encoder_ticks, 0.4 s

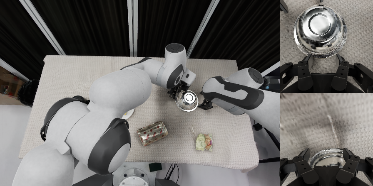R joints -27 29 17 -124 10 150 36, 555 -316 26, 3 23 -97, -98 22 2, 72. L joints -17 54 -19 -80 -4 131 50, 581 -183 26, -18 -26 -95, -85 52 2, 50. Camera 238 19 849, 36 0 -93, 9 -100 3
1738,2381,2244,638,2165,3760,2462,72,1850,2661,1830,1133,2004,3534,2612,50

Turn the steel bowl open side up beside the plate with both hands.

1765,2408,2232,665,2152,3779,2484,72,1833,2673,1834,1144,2009,3555,2600,50
